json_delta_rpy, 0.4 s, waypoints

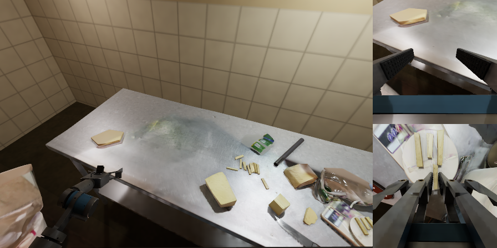R 245 -756 60, 8 -1 -100, -3 -100 1, 13. L 570 391 61, 73 0 -68, -1 -100 -2, 93. Base. Camera 51 1 863, 73 0 -68, 0 -100 -1

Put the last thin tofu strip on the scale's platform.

{"right": {"position": {"x": 7.0, "y": 11.5, "z": 26.0}, "rotation": {"roll": 0.0, "pitch": 0.2, "yaw": -0.2}, "grip": 0.16}, "left": {"position": {"x": 0.0, "y": 0.1, "z": 0.0}, "rotation": {"roll": 0.0, "pitch": 0.0, "yaw": 0.1}}, "base": {"forward": 0.0, "left": 0.0, "turn_left": -0.1}}
